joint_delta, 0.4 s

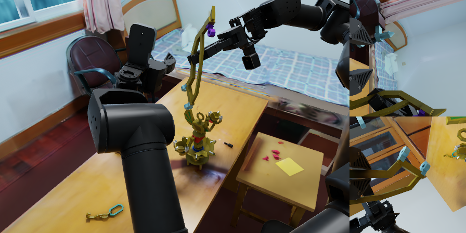R joints -100 -66 81 -113 55 -33 0, 482 -17 439, 41 89 -23, -76 46 45, 15. L joints -68 56 -40 -105 63 30 -35, 543 72 468, 42 -90 -15, -90 -38 -23, 45. Camera 149 592 760, 43 -66 -61, -84 -55 0

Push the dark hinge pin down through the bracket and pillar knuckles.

R502525456528582455454485 L430384469685484517414501
